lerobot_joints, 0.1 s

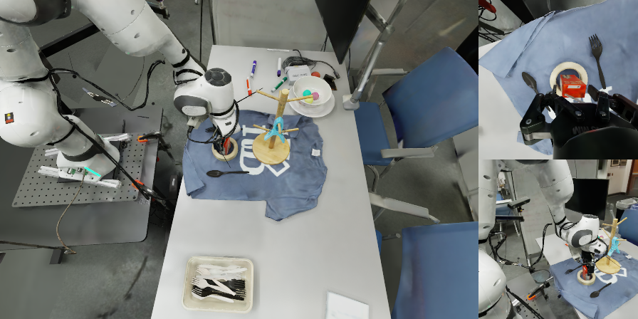R joints 18 22 -9 -138 10 160 22, 489 61 70, 0 0 -100, 41 91 0, 78. Camera 521 -421 856, 3 45 -89, 100 -6 0
{"j1.pos": 17.7, "j2.pos": 22.4, "j3.pos": -9.2, "j4.pos": -137.9, "j5.pos": 10.5, "j6.pos": 159.8, "j7.pos": 22.2, "grip.pos": 88}

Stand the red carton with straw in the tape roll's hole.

{"j1.pos": 18.6, "j2.pos": 21.3, "j3.pos": -10.1, "j4.pos": -138.4, "j5.pos": 9.7, "j6.pos": 159.2, "j7.pos": 23.1, "grip.pos": 88}
